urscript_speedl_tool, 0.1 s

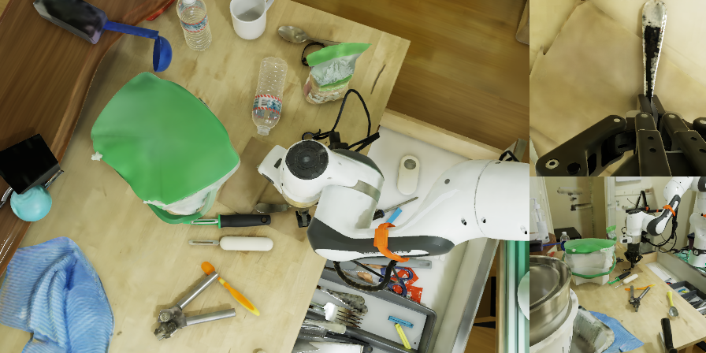R 59 1292 277, 1 100 0, 12 0 -99, 6. Camera 1310, -1 97 25, 100 1 0

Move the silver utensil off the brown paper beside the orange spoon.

speedl(in_tool([-0.010, 0.015, -0.128, 0.00, 0.00, 0.00]), a=5)
rq_move(254)
